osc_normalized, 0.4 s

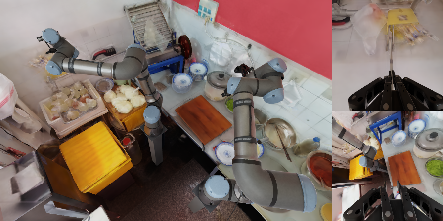R 335 3 456, -21 44 -88, 91 -25 -34, 36. L -295 1021 576, -2 90 -43, -100 0 4, 7. Camera -339 -279 1207, 36 45 -82, 78 -63 0

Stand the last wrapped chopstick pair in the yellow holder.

[0.000, 0.000, 0.000, 0.000, 0.000, 0.000, 0.20, 0.003, 0.008, -0.003, 0.000, 0.000, 0.000, 1.00]
